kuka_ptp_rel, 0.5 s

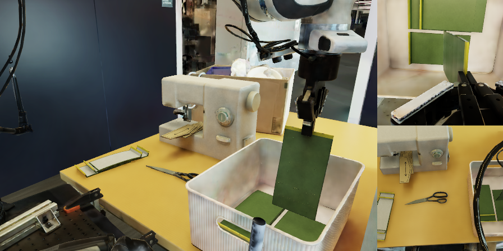R joints -20 34 -8 -78 6 112 51, 653 -306 278, 1 2 -100, 98 19 1, 4. Camera 73 -566 493, 63 70 -33, 75 -66 0

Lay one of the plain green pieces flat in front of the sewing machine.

PTP_REL {A1 1.72, A2 -7.97, A3 1.69, A4 -1.23, A5 -1.66, A6 -6.50, A7 -9.87}
GRIP(0.4)
